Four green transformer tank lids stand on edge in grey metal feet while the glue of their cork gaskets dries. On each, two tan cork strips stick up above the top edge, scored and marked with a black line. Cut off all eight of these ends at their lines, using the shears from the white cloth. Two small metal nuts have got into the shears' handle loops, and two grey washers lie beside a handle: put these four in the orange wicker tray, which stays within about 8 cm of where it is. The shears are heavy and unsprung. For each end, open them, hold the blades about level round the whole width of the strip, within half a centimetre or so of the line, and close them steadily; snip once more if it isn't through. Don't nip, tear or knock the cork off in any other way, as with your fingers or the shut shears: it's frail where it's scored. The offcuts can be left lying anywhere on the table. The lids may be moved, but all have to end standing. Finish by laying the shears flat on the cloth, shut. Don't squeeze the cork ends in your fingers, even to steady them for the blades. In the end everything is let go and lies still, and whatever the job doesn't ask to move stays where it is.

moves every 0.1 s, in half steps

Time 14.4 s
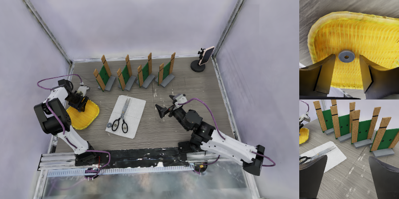C563 R513685343441498581581500559087 L378742357512598519588499452050

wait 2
L513464495500504500500
L524430489500508500500
L550428481504516498500
L569426479508522500500
L580442479510528498500
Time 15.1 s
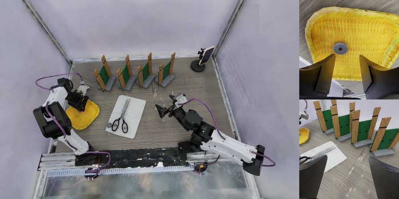C563 R513685343441498581581500559087 L383734355513597520585500448050

L593470464505530494500
L593492455501530493500
L596498453501530493500
L570492469504524496500
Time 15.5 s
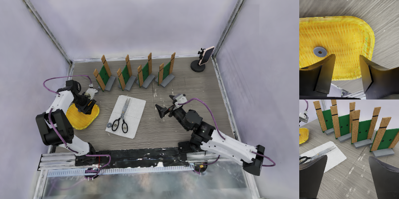C563 R513685343441498581581500559087 L397733349518597517577497436050

L568488473506524497500
L571490473507524495500
L586496463504528496500
L571496473506524497500
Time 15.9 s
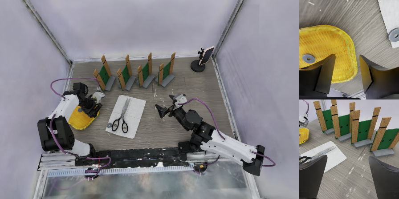C563 R513685343441498581581500559087 L407732344522596516568496427050

L570494478507522495477
L570494475507520495477
L584496466507524493483
L570494475505520494500
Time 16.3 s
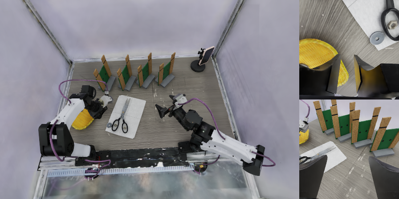C563 R513685343441498581581500559087 L418732339525596514557497418027

L570494475507518493500
L573498475505518494500
L585500464505522494500
L571498473505518494500
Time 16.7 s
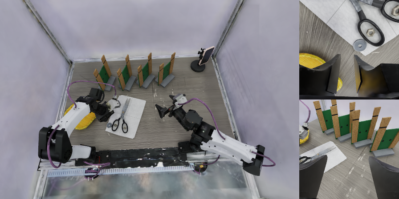C563 R513685343441498581581500559087 L429732335529595511546497411027

L568496476507514493500
L570498475507514493500
L585498467507520493500
L567498475505516494500
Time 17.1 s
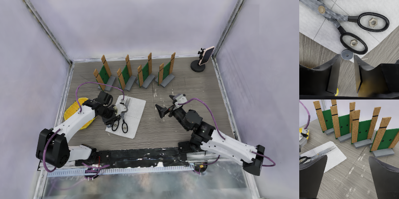C563 R513685343441498581581500559087 L440732330532594509536497407027

L563498479505514494500
L557502482505512494500
L561502478505514494500
L559504478507514495500
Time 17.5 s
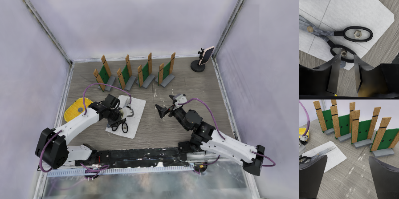C563 R513685343441498581581500559087 L448732326535593507527497404027

L541504486506506497500
L528510493506502497500
L521516498506500497500
L517520499504502498500
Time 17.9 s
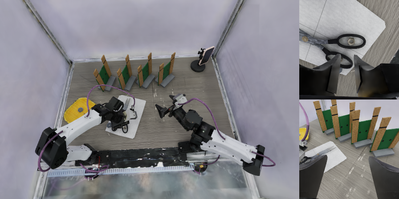C563 R513685343441498581581500559087 L452733324537593507524497403027

L517520499
L518520501
L517522499503502500500
L517524497
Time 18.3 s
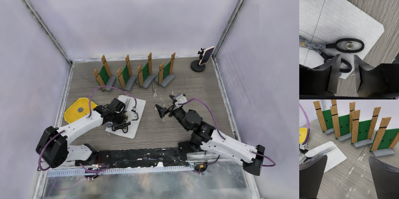C563 R513685343441498581581500559087 L455734324538592507522498402027

L513520498
L508516500
L506512503
L503510503
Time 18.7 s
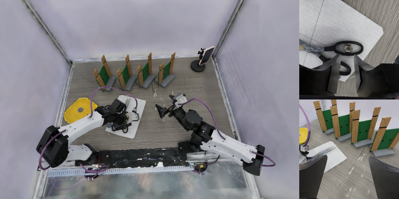C563 R513685343441498581581500559087 L456735323539592507521498402027

L503510503
L501510501
L500508500
L500506500
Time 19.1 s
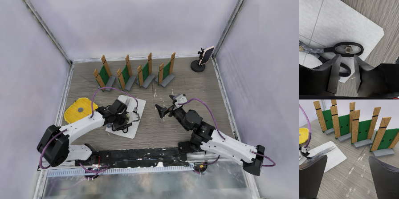C563 R513685343441498581581500559087 L456737323538592507522498402027

hold
hold
hold
hold
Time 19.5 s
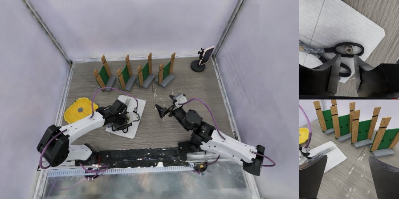C563 R513685343441498581581500559087 L456737324538592508522499402027

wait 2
L506504497500502500500
L511508497499504499500
L511512497
L507514501
L504514501
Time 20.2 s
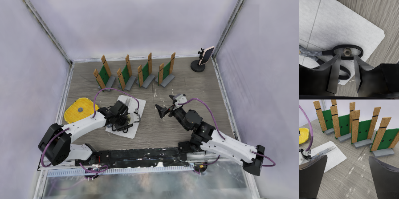C563 R513685343441498581581500559087 L457739323537593507521499402027

L504514501
L506512503
L506512503
L506514503
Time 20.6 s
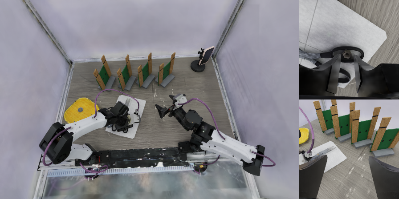C563 R513685343441498581581500559087 L457741323537593507521499402027

L506510503
L504504501
L506500503
L504498501
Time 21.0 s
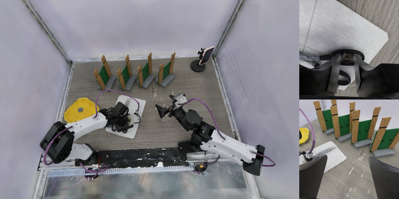C563 R513685343441498581581500559087 L457742323538592507521499402027

L504498501
hold
hold
L503498500500500497473
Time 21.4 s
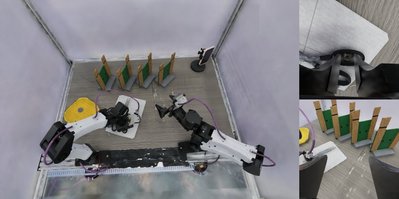C563 R513685343441498581581500559087 L457742323538592507521499402023

L503498500500500497473
L501498499500500497482
L501498499500500497482
L501498499499500499482
L500480500
L500460500
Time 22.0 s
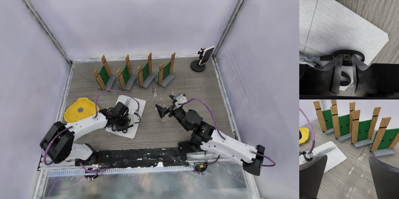C563 R513685343441498581581500559087 L457742323538592507521499402019

L483442503
L466424510501500499490
L443426526506498497490
L422442528506498500490
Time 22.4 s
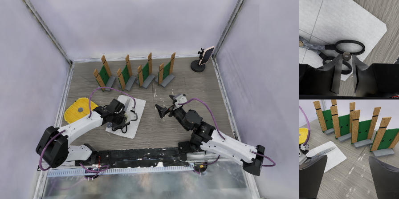C563 R513685343441498581581500559087 L452736325539592508524498403019

L417460524
L416472520501504501490
L416476523503506500490
L413476526504506498490
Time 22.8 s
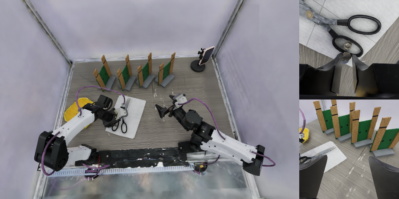C563 R513685343441498581581500559087 L437734328537592508530496405019

L437476521506508500490
L437476521506510500490
L436474525506512500490
L420476530507508498490
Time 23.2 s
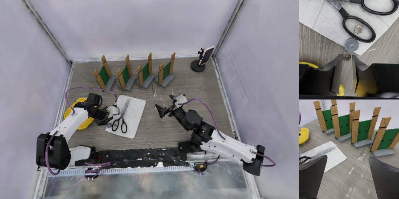C563 R513685343441498581581500559087 L426734331537592510531498405019

L433480525506508500490
L436486519503510500490
L434486521500510500490
L420484527500508500490
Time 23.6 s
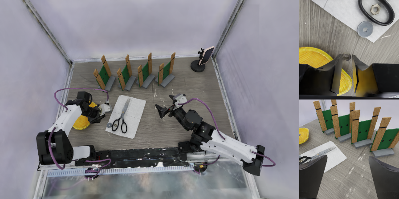C563 R513685343441498581581500559087 L415733334537592512533499406019

L433484522500506500490
L434484521501508499490
L433484517501508499490
L419484523500506497490
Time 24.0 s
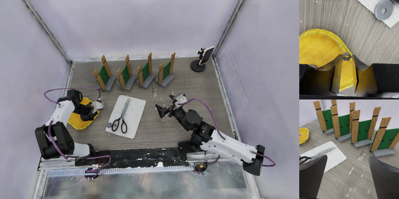C563 R513685343441498581581500559087 L403733338536592513535500406019

L434486518501506499490
L437486518501508499490
L434488515499508499490
L419488520499504499490
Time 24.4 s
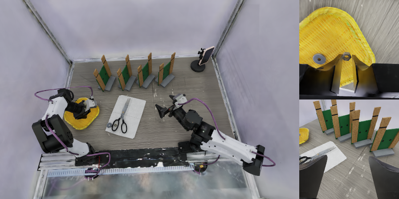C563 R513685343441498581581500559087 L392733341536592514536501407019

L434488515
L445496509499506499490
L454502506499508499490
L451506509497506497490
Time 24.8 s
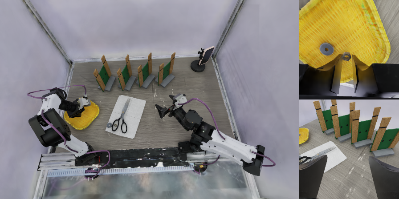C563 R513685343441498581581500559087 L383735344535592515537501407019

L456504506
L473506505
L487508502
L492512500
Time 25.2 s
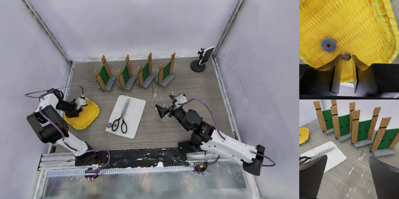C563 R513685343441498581581500559087 L379737345536592514537500407019

L490516502
L491518497
L494520495
L497520492
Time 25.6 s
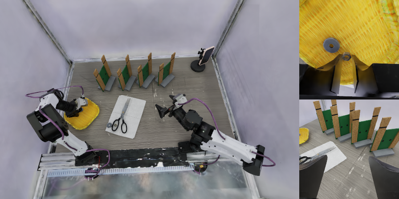C563 R513685343441498581581500559087 L377739346535592516536502407019

L500522489
L500518489
L501512487
L501508487
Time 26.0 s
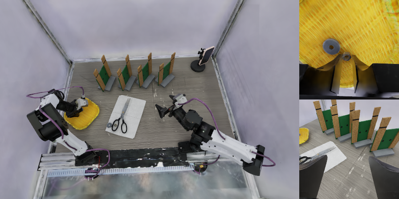C563 R513685343441498581581500559087 L377741347535592516536502407019

L502506486
L504506484494502497490
L504506484494502497490
L504506484494502497490
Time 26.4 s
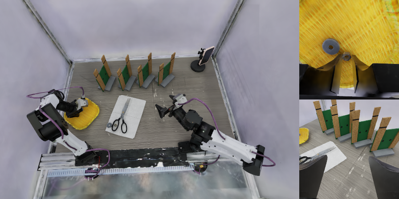C563 R513685343441498581581500559087 L377741346535592516536502407019

L504502487
L502502489
L504500490
L503500494
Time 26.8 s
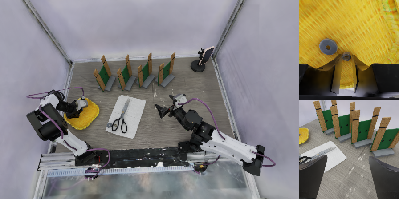C563 R513685343441498581581500559087 L377741345536592514535501406019

hold
hold
hold
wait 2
L497500500500498500514
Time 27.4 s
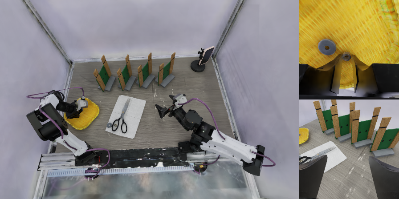C563 R513685343441498581581500559087 L377741345537592514535500406019

L497500500500498500509
L497500500500498500508
hold
hold
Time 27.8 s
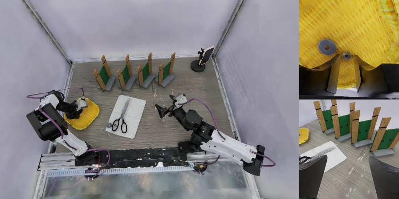C563 R513685343441498581581500559087 L377742345537592514535500406028

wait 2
L510468498500502500500
L520434496500506500500
L548432490501514501500
L568430492504520504500
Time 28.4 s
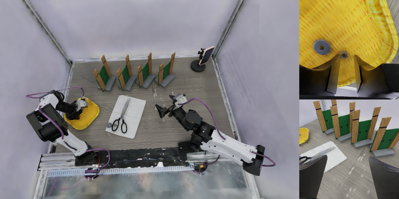C563 R513685343441498581581500559087 L380738343538592510533497406028

L572442493509522505500
L584462483506524503500
L587480471500522500500
L587484474500522500500
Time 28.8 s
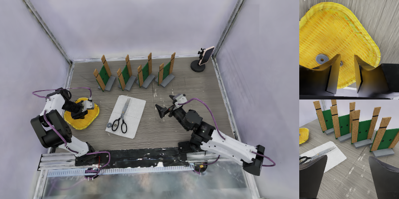C563 R513685343441498581581500559087 L393734340539592506521498402028

L590484477503524500500
L588484478504524501500
L588486478504522501500
L590486480506522500500
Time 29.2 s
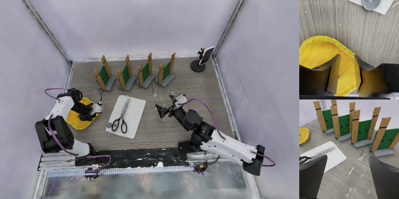C563 R513685343441498581581500559087 L406733336539592500506497400028

L588488481506522500500
L586488484507520501500
L589490487508520500500
L591490487510520498500
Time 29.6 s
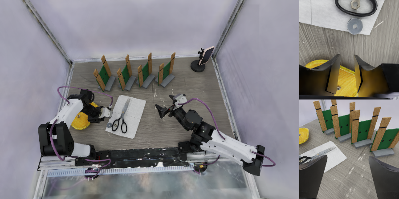C563 R513685343441498581581500559087 L420733332538592493492496400028

L586492490510518498500
L582492491508516497500
L573494494508514497500
L566494496508512497500
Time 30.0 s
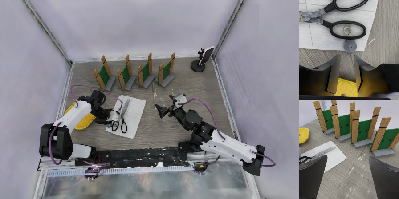C563 R513685343441498581581500559087 L432733329537592489480496402028

L558494496508508497500
L543494501510504495500
L531500504510502495500
L524506506510502495500
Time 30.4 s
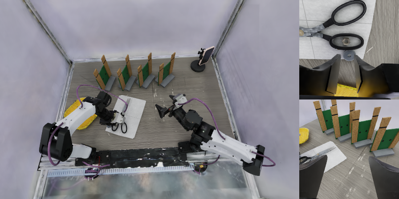C563 R513685343441498581581500559087 L437734327536592487477496403028

L524508506510502495500
L524508506508504497500
L522508509507504495500
L522510509507504495500
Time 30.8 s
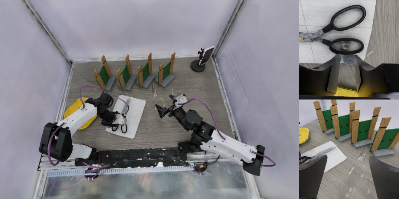C563 R513685343441498581581500559087 L439735327536592488475497403028

L520512508507502495500
L519510506506502497500
L516506506506502497500
L513502509506502497500
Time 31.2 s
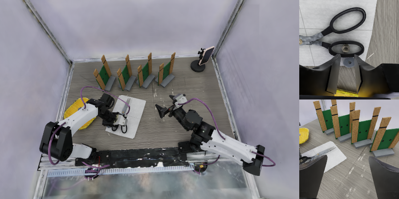C563 R513685343441498581581500559087 L440737326536592488475497403028

L512500508
L510500507
L512500505
L509500505
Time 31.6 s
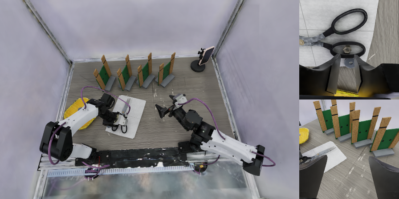C563 R513685343441498581581500559087 L441737327537592488474498403028

L507500504
L503500503
hold
hold
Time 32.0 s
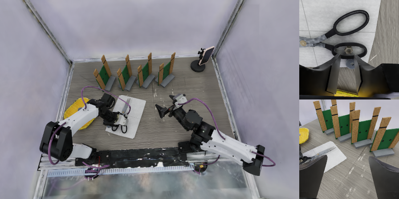C563 R513685343441498581581500559087 L441737328537592489474499404028

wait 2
L504502496
L510504493499500499500
L508510494
L507512498
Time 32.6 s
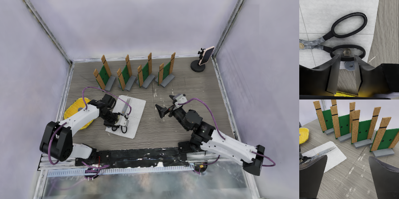C563 R513685343441498581581500559087 L442738326537592489473499404028

L504514501
L503518503
L503516503
L503516503
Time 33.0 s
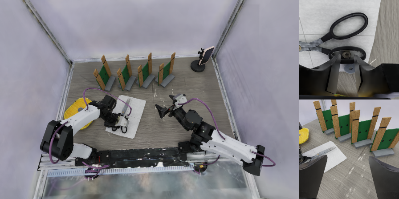C563 R513685343441498581581500559087 L442740326537592489474499404028

L503516503
L503512503
L501508501
L503504503
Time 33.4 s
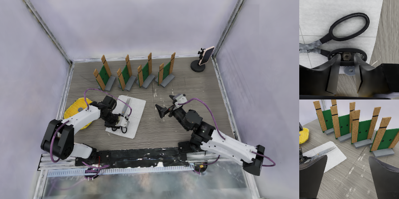C563 R513685343441498581581500559087 L442742326537592489474499404028

hold
hold
hold
hold
hold
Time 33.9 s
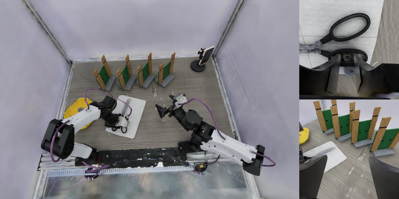C563 R513685343441498581581500559087 L442742327537592489474499404028

hold
hold
hold
L500500500499500499473
L500500500499500499473
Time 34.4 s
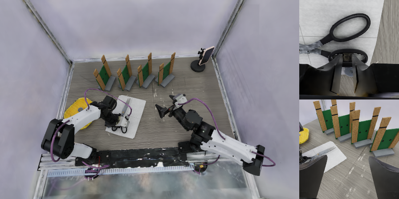C563 R513685343441498581581500559087 L442742327538592489474499404019

L501498499499500499482
L501498499499500499482
L501498499499500499482
L501482499
L503464500
L488446510501498499490
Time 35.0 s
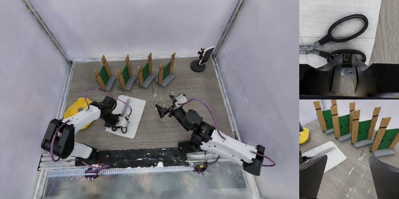C563 R513685343441498581581500559087 L442742326538592487474497404019

L473428524504494498490
L449430540507488498490
L430438547508486500490
L428456540507488501490
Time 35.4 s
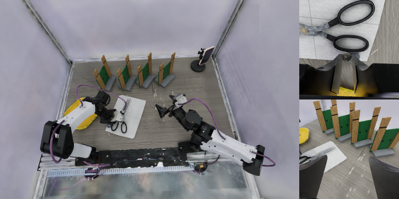C563 R513685343441498581581500559087 L435735331540591490483497402019

L427466541506490503490
L425474542506492503490
L417480548506490503490
L439484536503496503490
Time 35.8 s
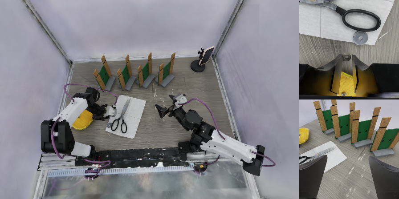C563 R513685343441498581581500559087 L423733336541591495492498400019

L439486536503496503490
L436484539504496504490
L420484548504490504490
L432484538504492504490
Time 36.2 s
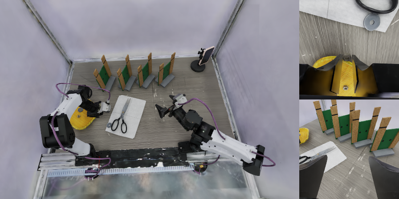C563 R513685343441498581581500559087 L414734342541591498499498400019

L433484536504494504490
L431486537503494506490
L420486543503490506490
L415496544503488506490
